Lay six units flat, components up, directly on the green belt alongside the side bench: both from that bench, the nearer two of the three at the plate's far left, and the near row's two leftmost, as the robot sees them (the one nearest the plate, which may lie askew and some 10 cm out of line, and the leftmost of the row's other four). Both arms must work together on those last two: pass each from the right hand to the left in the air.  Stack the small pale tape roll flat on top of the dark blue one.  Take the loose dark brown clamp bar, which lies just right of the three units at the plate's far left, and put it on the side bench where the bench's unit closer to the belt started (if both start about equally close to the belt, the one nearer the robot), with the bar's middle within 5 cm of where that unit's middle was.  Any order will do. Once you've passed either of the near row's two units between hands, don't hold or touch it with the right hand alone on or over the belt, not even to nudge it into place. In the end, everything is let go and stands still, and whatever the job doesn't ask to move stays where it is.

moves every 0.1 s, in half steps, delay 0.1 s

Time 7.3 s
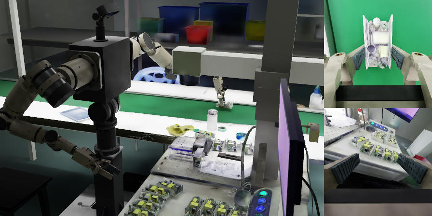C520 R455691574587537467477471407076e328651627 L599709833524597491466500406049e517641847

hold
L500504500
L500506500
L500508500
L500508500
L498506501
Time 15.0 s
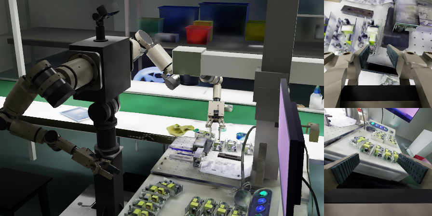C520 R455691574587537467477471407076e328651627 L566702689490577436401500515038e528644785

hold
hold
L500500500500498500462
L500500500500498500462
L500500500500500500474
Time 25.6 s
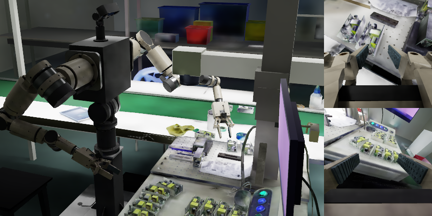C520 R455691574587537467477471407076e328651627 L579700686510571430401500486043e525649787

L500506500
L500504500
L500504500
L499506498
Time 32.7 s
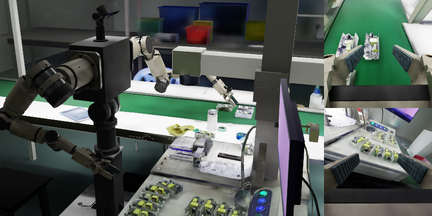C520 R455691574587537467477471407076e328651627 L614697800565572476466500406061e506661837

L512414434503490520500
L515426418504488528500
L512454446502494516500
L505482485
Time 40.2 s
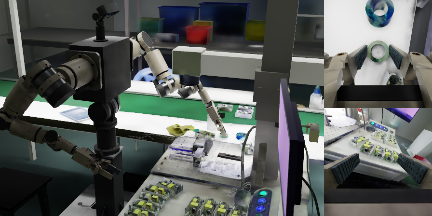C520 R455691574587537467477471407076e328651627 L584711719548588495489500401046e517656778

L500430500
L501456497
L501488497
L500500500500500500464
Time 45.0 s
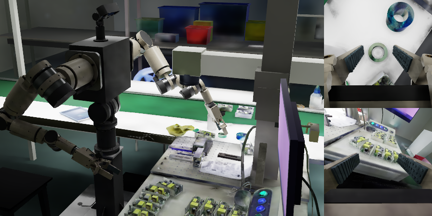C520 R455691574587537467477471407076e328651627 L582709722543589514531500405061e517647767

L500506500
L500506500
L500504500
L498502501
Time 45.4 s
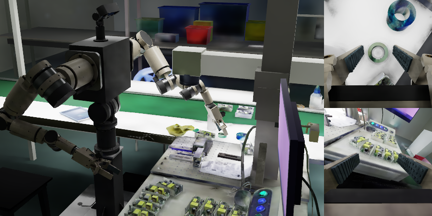C520 R455691574587537467477471407076e328651627 L583711722543589514531500405061e517648767

L498504501
L500506500
L500506500
L500504500
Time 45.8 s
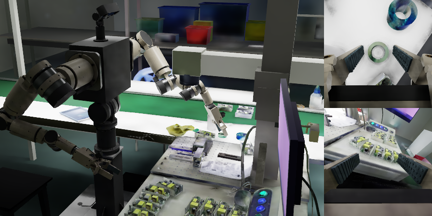C520 R455691574587537467477471407076e328651627 L582711722543589514531500405061e517648767

L500504500
L500504500
L500506500
hold
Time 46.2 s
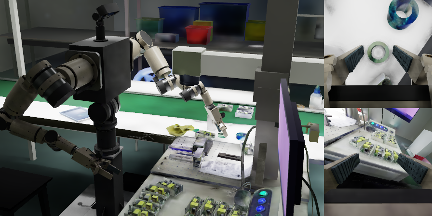C520 R455691574587537467477471407076e328651627 L583712722543589514531500405061e517648767

hold
hold
hold
L498500501500500500460
L500500500500500500460
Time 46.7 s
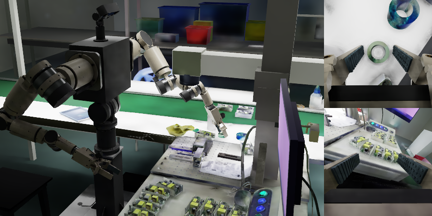C520 R455691574587537467477471407076e328651627 L582713722543589514531500405056e517648767

L500500500500500500460
L500500500500500500460
L500500500500500500460
L500500500500500500460
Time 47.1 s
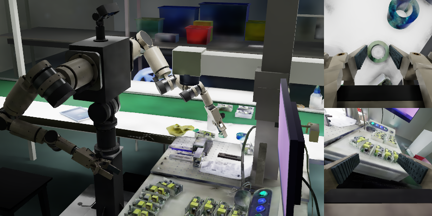C520 R455691574587537467477471407076e328651627 L583713722543589514531500405046e517648767

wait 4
L500486500
L500472500
L500448500
L502430499
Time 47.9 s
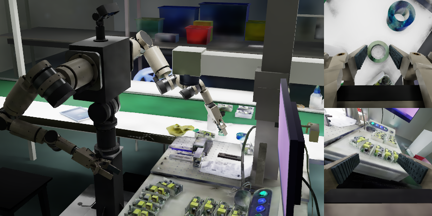C520 R455691574587537467477471407076e328651627 L582706722543589514531500405046e518647767

L504458499
L502490499
hold
hold
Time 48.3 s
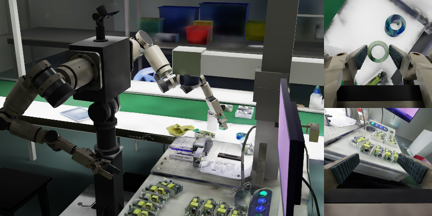C520 R455691574587537467477471407076e328651627 L583701722543589514531499405046e519645766

L506500498501504502490e502496499
L522504490501514502490e508486497
L542506482501524502490e513476500
L558506483501530504490e516466496
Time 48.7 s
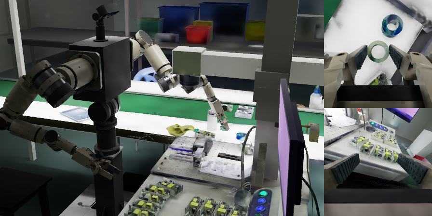C520 R455691574587537467477471407076e328651627 L587702720543590509521500402046e521642766

L566504482501534502490e518460496
L568502481500536500490e518458498
L567498486499534498490e516458498
L559494491497530497490e515464499
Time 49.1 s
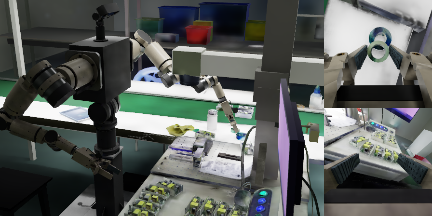C520 R455691574587537467477471407076e328651627 L600703716543590499497501400046e524635766

L545494496497522497490e511472500
L527496499499512498490e506478498
L510496498e504490499
hold
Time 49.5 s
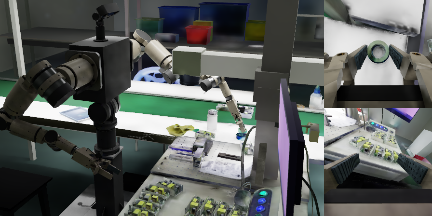C520 R455691574587537467477471407076e328651627 L608703715544589492483499401046e526630766

hold
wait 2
L500504500
L500506500
L500508500
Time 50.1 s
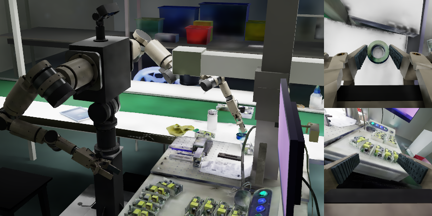C520 R455691574587537467477471407076e328651627 L608703715544589492483499402046e526629766

L500508500
L500506500
L500506500
L500504500
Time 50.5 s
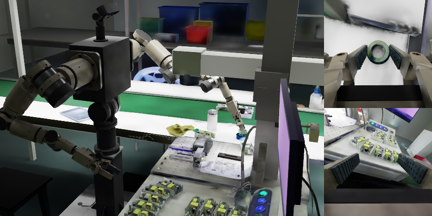C520 R455691574587537467477471407076e328651627 L608704715544589492483500402046e525629765

L500504500
L500504500
L500504500
L500504500
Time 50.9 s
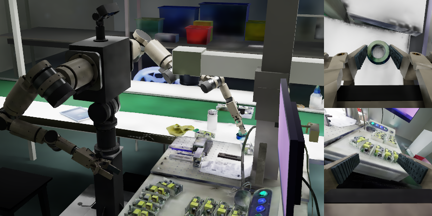C520 R455691574587537467477471407076e328651627 L608705716544589492483500402046e525629765

L500504500
L500506500
L500506500e505502509
L500504500e505502509
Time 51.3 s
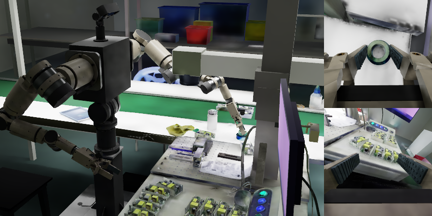C520 R455691574587537467477471407076e328651627 L608706715544589492483499402046e525629765

L503504501
hold
Le503508508
Le503508508
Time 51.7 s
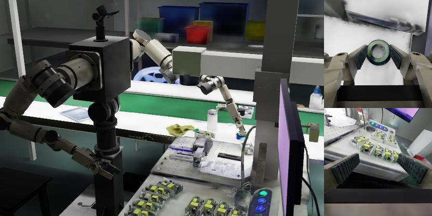C520 R455691574587537467477471407076e328651627 L608707715544589492483500402046e526628765

Le501510508
Le500510506
Le501510508
Le501510508
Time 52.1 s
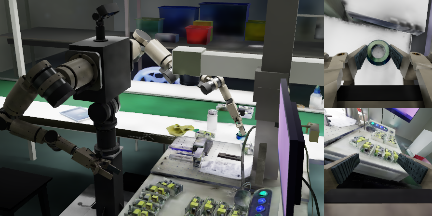C520 R455691574587537467477471407076e328651627 L608707715544589492483500402046e526628765

Le501510508
Le501510508
Le500510506
L500500500499500498521e501510508
L500498500499500498521e503508509
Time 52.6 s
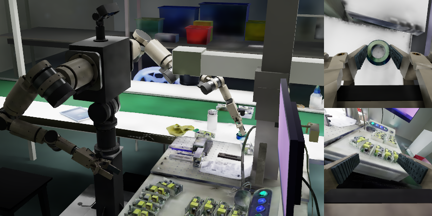C520 R455691574587537467477471407076e328651627 L608707715545589492483499402046e526628765

L499488503500500500518
L498472501
L500450500
L501432502
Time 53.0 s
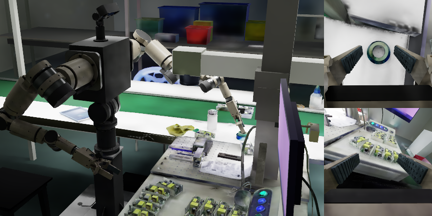C520 R455691574587537467477471407076e328651627 L608703716544589492483500402066e527629767

L491416480499506496500
L481406460495512493500
L487444475496508495500
L496488495
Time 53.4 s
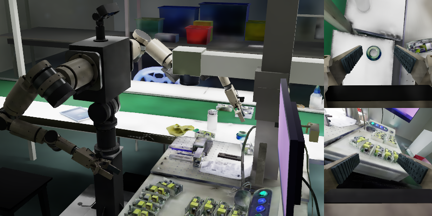C520 R455691574587537467477471407076e328651627 L606686711546588488478498402066e529626769

hold
hold
L498504490500504496500e498510501
L495518457498512490500e489522493
L483538414496522482500e477536479
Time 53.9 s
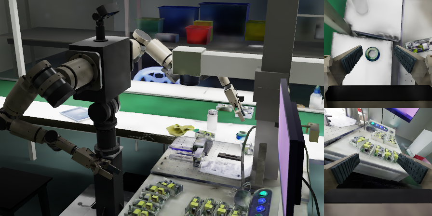C520 R455691574587537467477471407076e328651627 L606686708548586486475499403066e528628769

L466548378494534477500e466548472
L443550351491542476500e457550465
L416544335489548476500e452550462
L392536333488550479500e451546465
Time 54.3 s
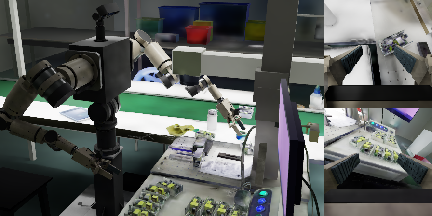C520 R455691574587537467477471407076e328651627 L595696675557574463445500416066e520638762

L381526350487546481500e454540472
L394516386487536488500e463532481
L428510433492522495500e477520489
L470504475497508499500e490508497
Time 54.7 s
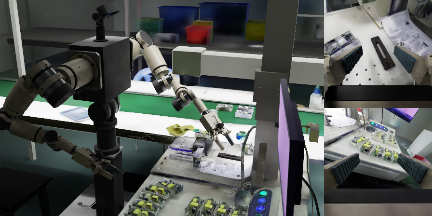C520 R455691574587537467477471407076e328651627 L576699652552565444426500433066e512644757

L492502496
hold
hold
hold
hold
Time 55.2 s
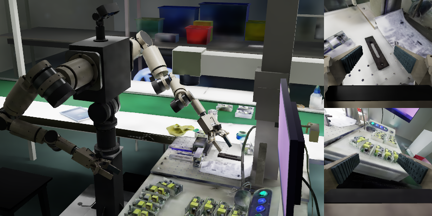C520 R455691574587537467477471407076e328651627 L574700650551564442425500434066e511644756

hold
hold
hold
L500504500500500500494
L500510500500500500494
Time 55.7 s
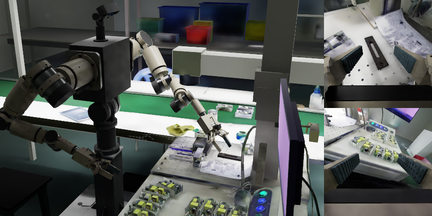C520 R455691574587537467477471407076e328651627 L574700650550564442425500434065e511645756

L499510498500500500495
L500508500e481514494
L500508500e481516494
L496510500
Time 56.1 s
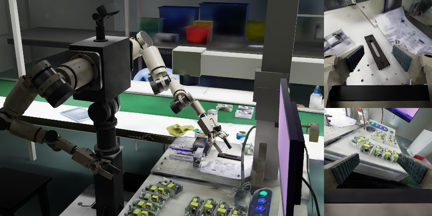C520 R455691574587537467477471407076e328651627 L574702650551564442425500434060e509646755

L500508500
L500506500
L500504500
L499506498
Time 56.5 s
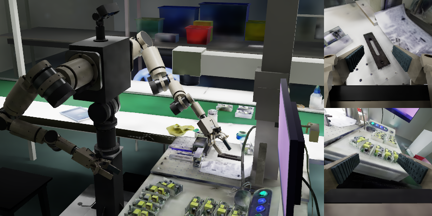C520 R455691574587537467477471407076e328651627 L574703650550564442425500434060e508647755

L499504498
L500502500
L500504500
L500506500
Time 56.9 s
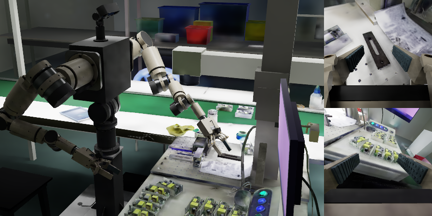C520 R455691574587537467477471407076e328651627 L574704650550564442425500434060e508647755

L500504500
L500504500
L500504500
L500504500
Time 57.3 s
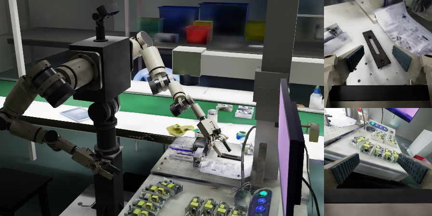C520 R455691574587537467477471407076e328651627 L574705650551564442425500434060e508647754

L499504498
L499504498
hold
hold
